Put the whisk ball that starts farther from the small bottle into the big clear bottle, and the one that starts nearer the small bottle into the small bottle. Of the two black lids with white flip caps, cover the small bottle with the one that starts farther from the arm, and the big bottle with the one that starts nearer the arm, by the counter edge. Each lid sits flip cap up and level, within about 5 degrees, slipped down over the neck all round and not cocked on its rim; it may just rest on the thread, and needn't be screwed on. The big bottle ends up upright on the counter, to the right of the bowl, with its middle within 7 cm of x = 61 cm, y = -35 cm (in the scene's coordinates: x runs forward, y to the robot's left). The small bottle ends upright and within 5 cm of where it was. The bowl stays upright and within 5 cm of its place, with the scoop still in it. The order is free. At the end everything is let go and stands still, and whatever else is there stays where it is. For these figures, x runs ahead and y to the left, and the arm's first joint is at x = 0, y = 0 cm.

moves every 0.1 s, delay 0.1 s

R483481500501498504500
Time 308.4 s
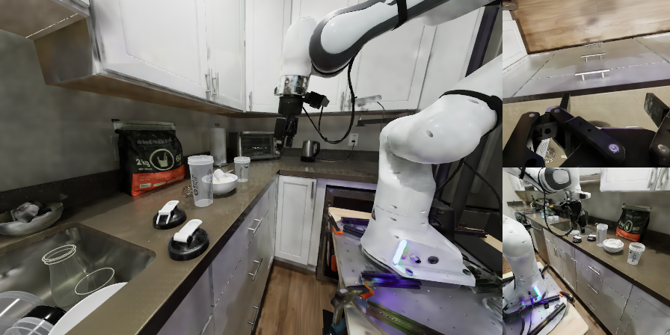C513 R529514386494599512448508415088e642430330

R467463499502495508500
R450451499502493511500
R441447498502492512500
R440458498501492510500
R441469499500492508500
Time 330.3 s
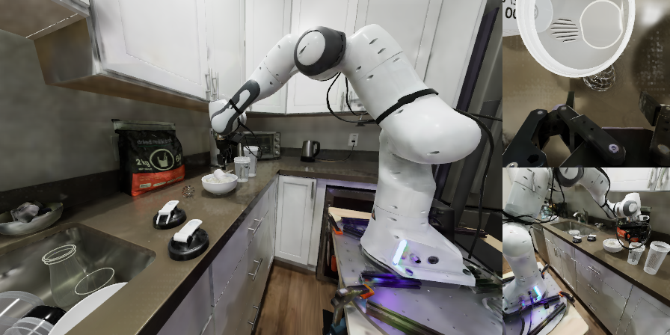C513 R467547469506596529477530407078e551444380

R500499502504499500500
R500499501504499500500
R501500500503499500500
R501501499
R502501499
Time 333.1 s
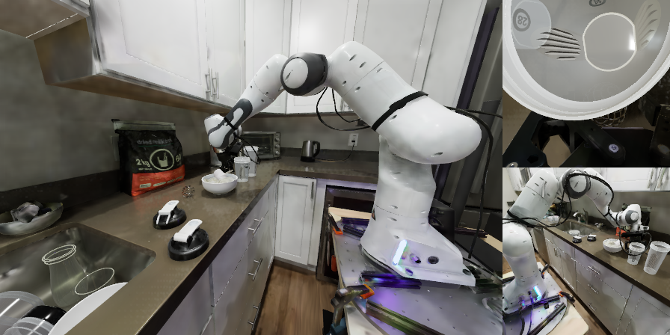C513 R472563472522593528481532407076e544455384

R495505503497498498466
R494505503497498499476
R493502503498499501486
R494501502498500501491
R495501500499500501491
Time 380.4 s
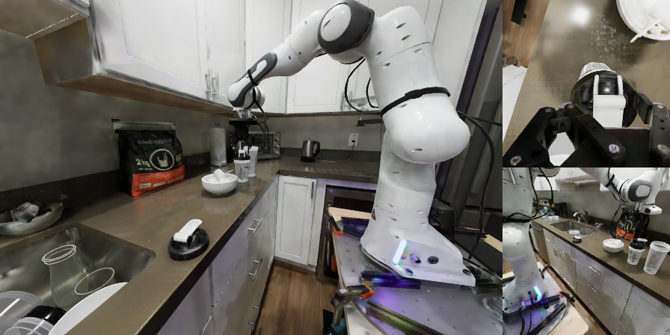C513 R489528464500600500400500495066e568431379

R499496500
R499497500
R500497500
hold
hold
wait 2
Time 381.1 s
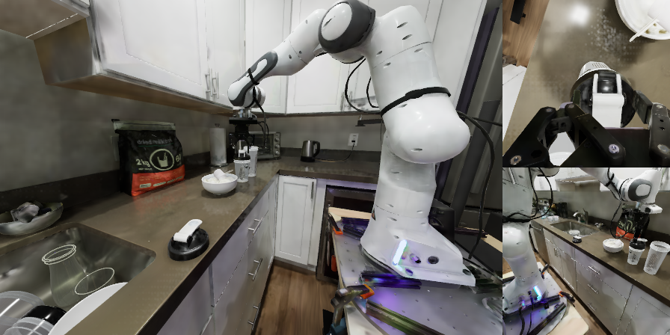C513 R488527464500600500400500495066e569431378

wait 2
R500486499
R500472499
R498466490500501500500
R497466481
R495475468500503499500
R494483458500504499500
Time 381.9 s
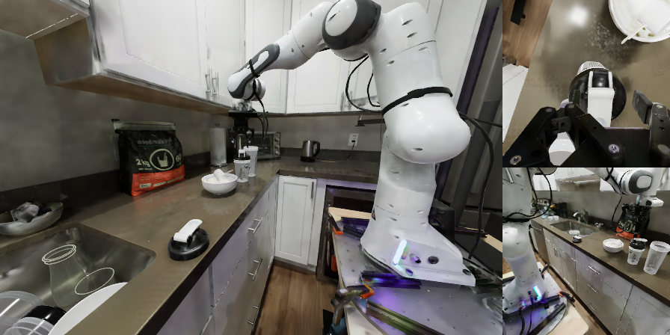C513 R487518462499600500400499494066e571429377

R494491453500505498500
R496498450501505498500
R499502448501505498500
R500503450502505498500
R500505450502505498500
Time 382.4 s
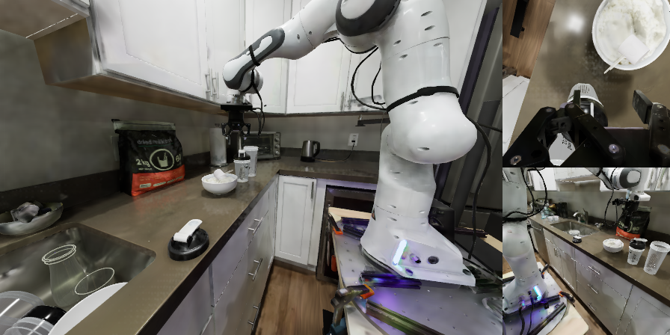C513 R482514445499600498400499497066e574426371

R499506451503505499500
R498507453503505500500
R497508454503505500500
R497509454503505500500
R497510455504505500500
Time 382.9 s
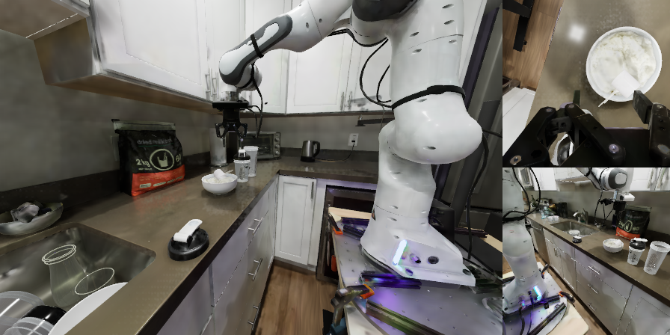C513 R479515426501600497400501501066e578423365

R496510455504505500500
R496511455504505501500
R496511456504505501500
R496511456504504501500
R496511456504504501500
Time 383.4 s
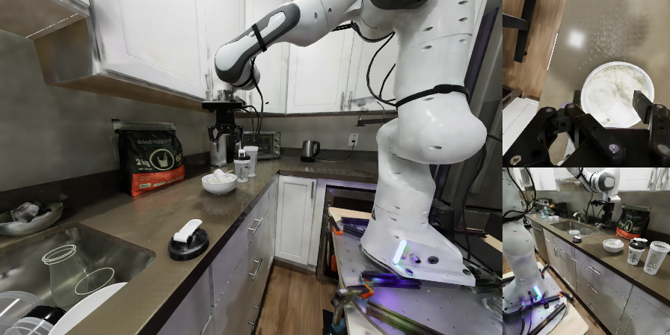C513 R476518409501600497400501505066e580422361

R496511457504505501500
R495512457504505501500
R495512457503505501500
R495512458503505501500
R494512458503505501500
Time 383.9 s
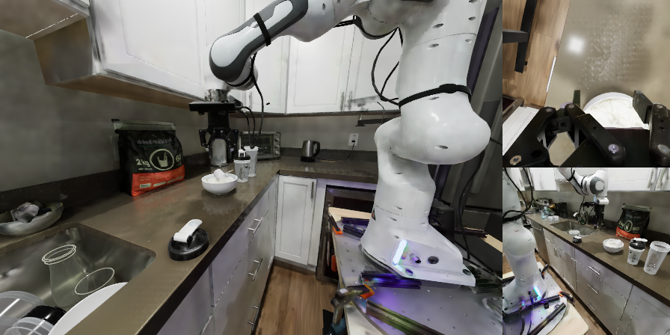C513 R473522391501600497400501508066e581421357

R494512457503505501500
R494512458503505501500
R493513457503505501500
R492514458504505502500
R492514459504504502500
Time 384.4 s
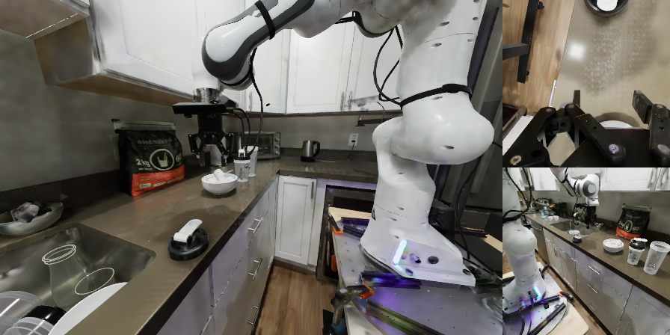C513 R470525374502600497401502511066e581421354

R491516458503504501500
R490517458503505501500
R489518459503505501500
R487520459503505501500
R487521459503505501500
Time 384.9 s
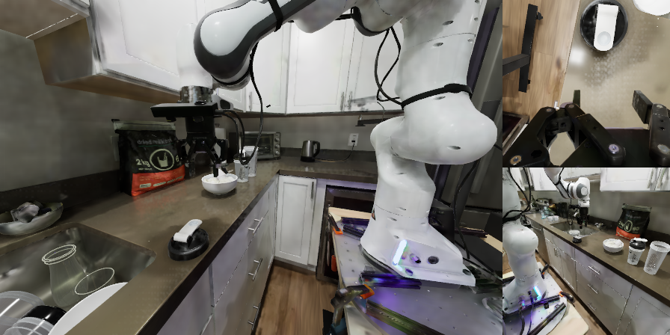C513 R467529356501600498401502515066e579421352

R486521459502505501500
R486520462502504502500
R485518467502504502500
R485516472502504501500
R486514478502504501500
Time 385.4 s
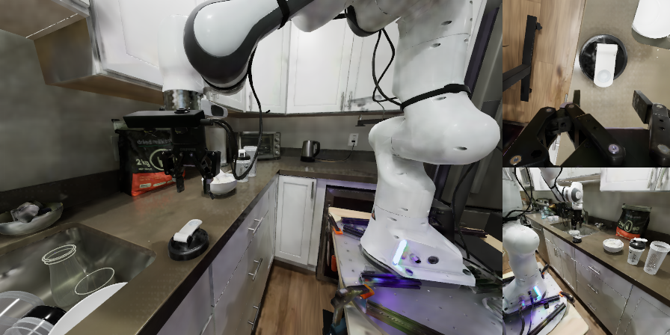C513 R465535341501600498402502518066e575423350

R486512482502503501500
R486511486502503502500
R487510488502502502500
R488510489502502502500
R489510490502502501500
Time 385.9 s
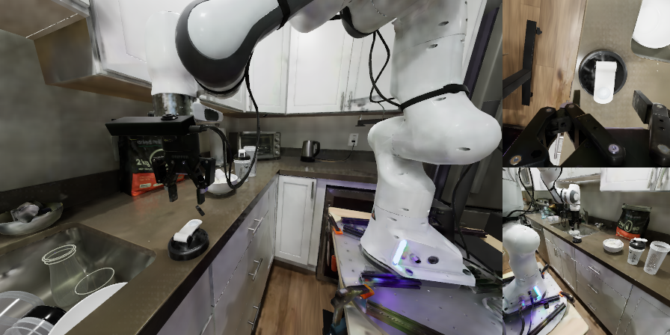C513 R464537335501600498402502519066e572424349

R489510490502502501500
R489510490502502501500
R489508492502502502500
R490507494502502502500
R490506496501502502500
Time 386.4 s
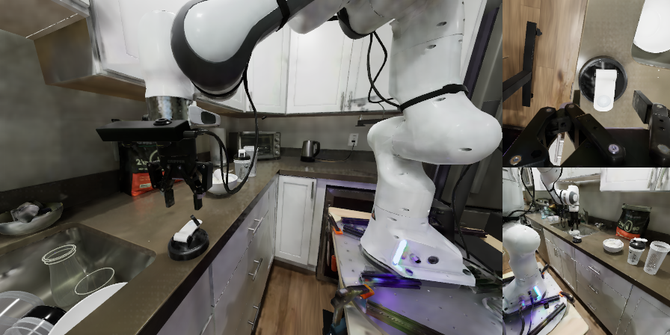C513 R463539332502600499402502520066e571424348

R491505498
R491505498
R491505498
R493504498
R495503499
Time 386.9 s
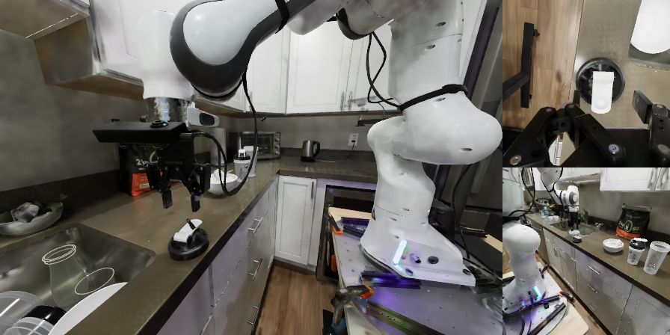C513 R462540331500600499402501521066e570425348

R497502500
hold
hold
R501499501
R501499501
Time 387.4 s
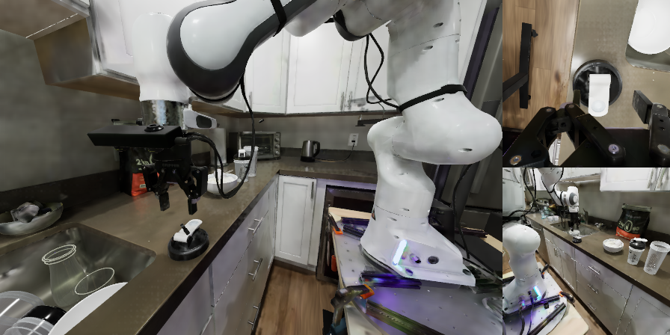C513 R461541331500600500402500522066e568426348

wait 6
R501513500
R501525500
R501533500
R502537500
R502529500
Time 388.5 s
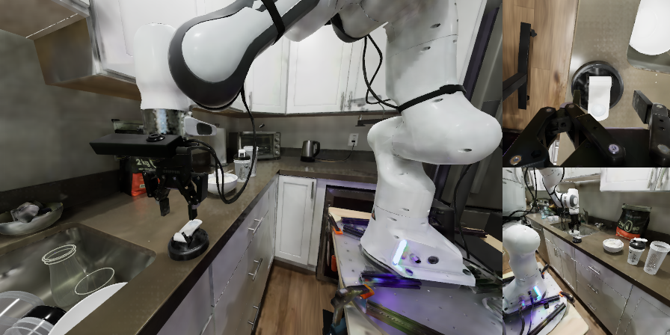C513 R460545331500600500402500521066e567426348

R501523500
R501518501
R502516501
R502515501
R503514501
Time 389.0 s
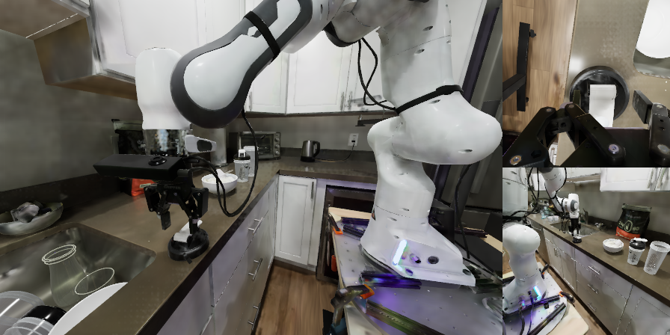C513 R460553331500600499402500521066e563429349

R502514501
R502514502
R502514502
R503512502
R503509502
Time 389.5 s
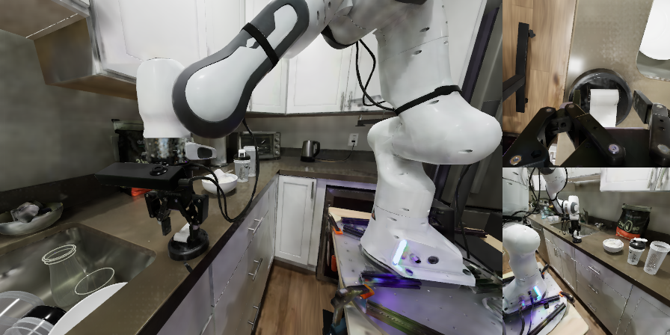C513 R460556330500600499402500521066e561430349

R503506502
R503504502
R503504502501501500460
R503503502501500500460
R502502502501500500460
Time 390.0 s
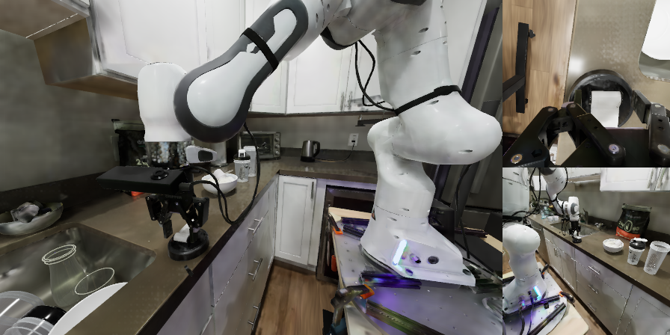C513 R460558331500600499402500521058e560430349

R501501501501500500460
R500500500500500500460
R500500500500500500460
R500500500500500500460
R500500500500500500460
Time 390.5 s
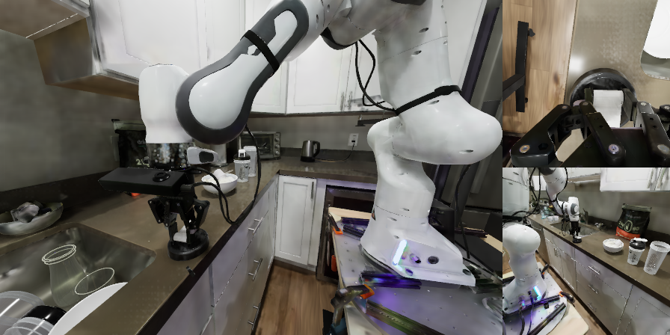C513 R461558331500600500402500521041e560430349

hold
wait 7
R501486502
R501472505
R504455517
R508440527
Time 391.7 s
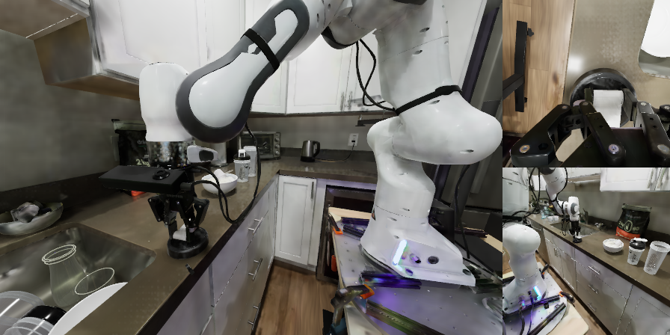C513 R460556332499600500402499522041e562429349

R513435540
R517436548
R518447548499498498490
R519458545498497498490
R519468539498497498490
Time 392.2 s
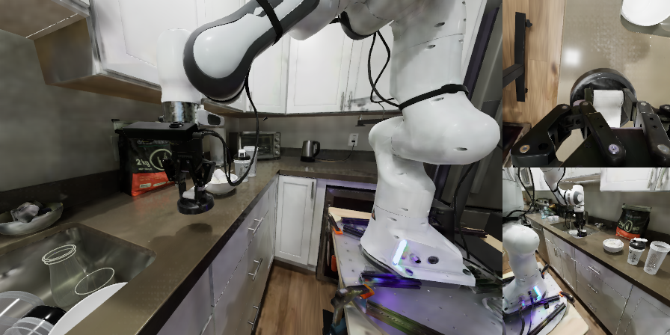C513 R462537348498600502403498524041e573424351

R520474536498497498490
R520475536498497498490
R520475536498497498490
R520475538497497498490
R519475539497497498490
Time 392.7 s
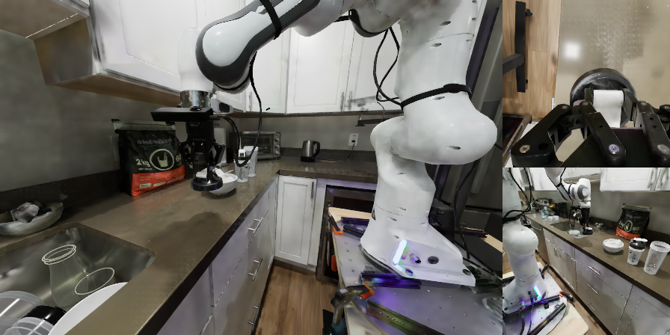C513 R466529364499600502403498524041e579421353

R519476538497497498490
R518477538498497498490
R517478537498497498490
R516478537498496498490
R515478538497496499490
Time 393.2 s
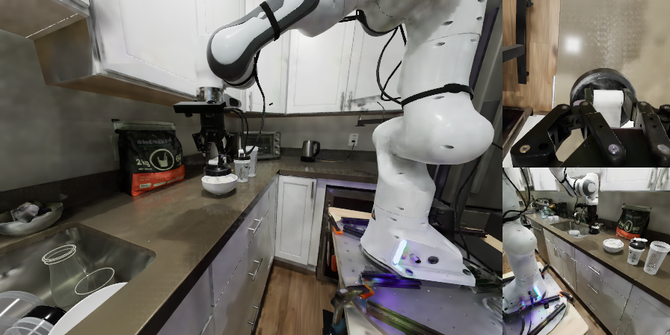C513 R471523381499600502403499524041e583420355

R514477540497496499490
R513478540497497499490
R512478540497497498490
R511479539497497498490
R510479538497497498490
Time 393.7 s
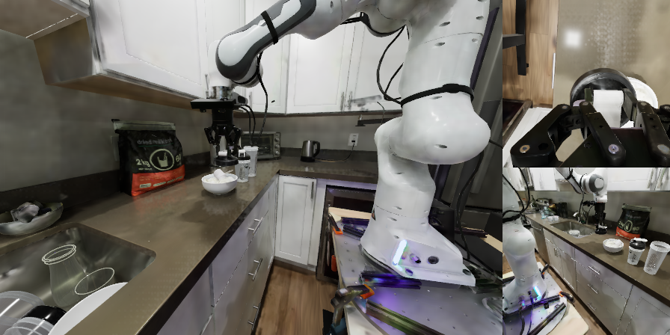C513 R476518398499600502403498524041e586420357

R510480539497497499490
R509481541497496499490
R508483541497496499490
R508484541497496498490
R506485542497497498490
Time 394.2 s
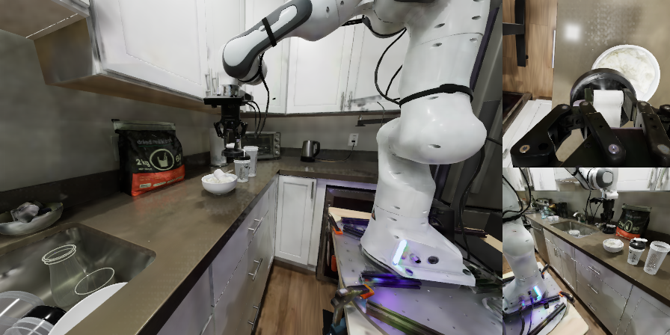C513 R481513415499600503403498524041e586420359

R505486541497497498490
R504487542497497498490
R505487543496496498490
R504487543496496498490
R504487544496497499490
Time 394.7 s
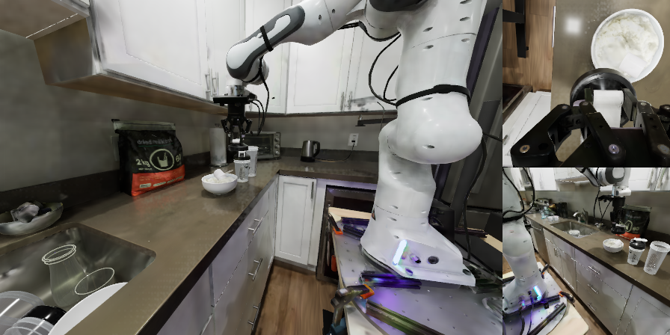C513 R485509432499600503403499524041e584421363

R504487545497497499490
R504488544497497499490
R504488544497496499490
R504489544496496499490
R503489544496496499490
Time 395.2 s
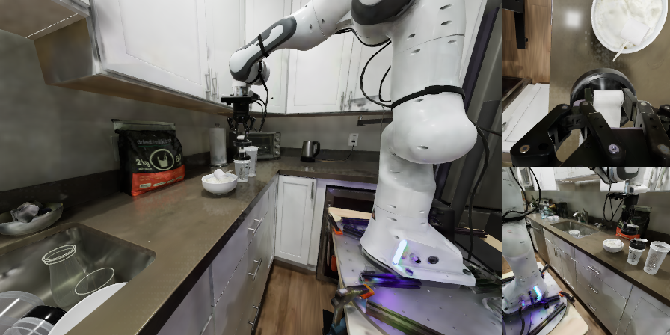C513 R489506449499600503403498525041e580423368

R503490545496496499490
R503491546497496499490
R503492546497496499490
R503493546497497499490
R503494547496497499490
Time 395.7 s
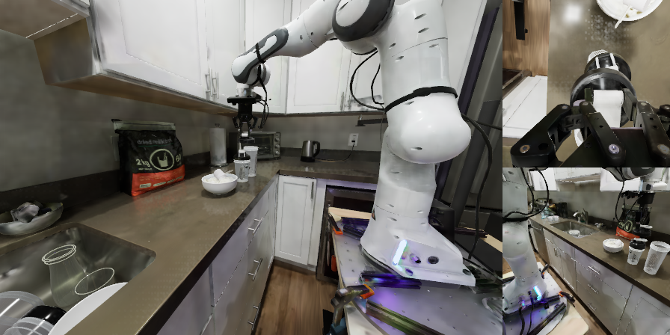C513 R494503466500600503403499524041e575427375

R502495545496496499490
R499496533496496499490
R497498528497496500490
R497499524497496500490
R497500522497496500490
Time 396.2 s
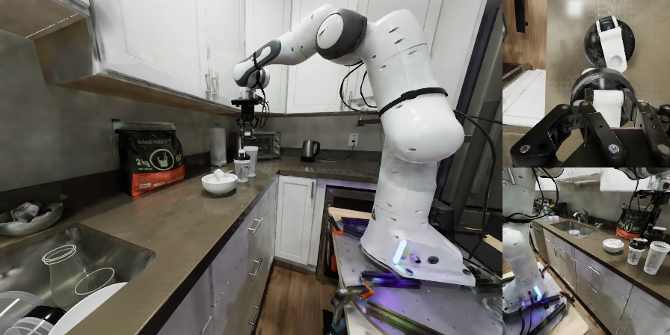C513 R496503481500600503403500525041e570433383

R499500520496496500490
R499500517496496500490
R498499514496496500490
R498498511497496500490
R497498510497496501490
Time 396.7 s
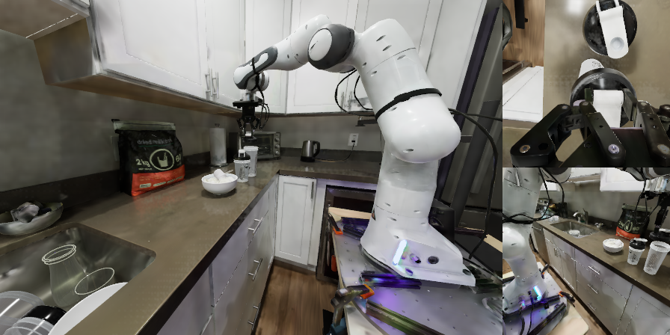C513 R498504488501600503403500524041e567436388

R497498507497496501490
R498499506497496501490
R499500506496497500490
R498499504496497500490
R497499502496497500490
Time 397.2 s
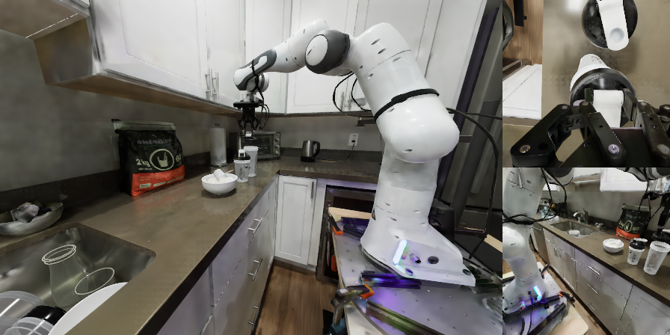C513 R498504491501600503403500524041e566438390

R497498501497496501490
R497498499497496501490
R497497499497496501490
R497497499497496501490
R498497499497497501490
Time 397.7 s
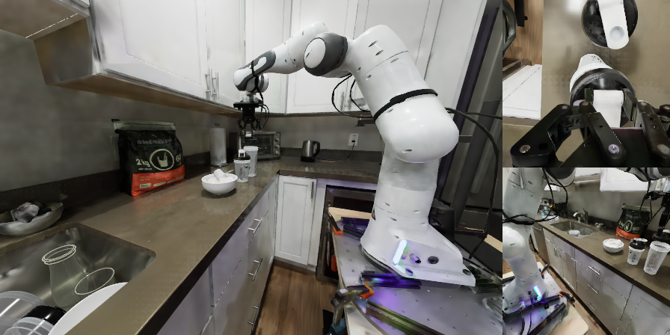C513 R498505491501600502403500523041e566439391

R498499500
hold
hold
R498500499
hold
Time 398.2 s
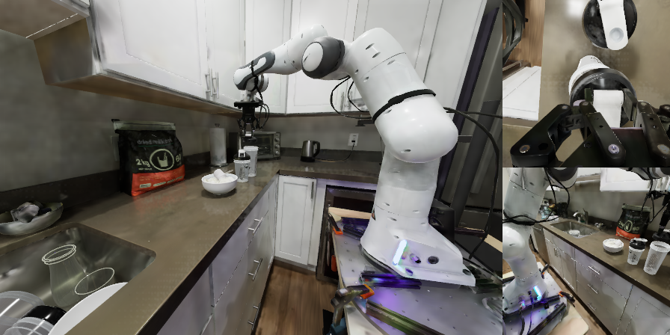C513 R497504491500600500402500521041e565441392

hold
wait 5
R505505500
R509510500
R509512500
R508512500
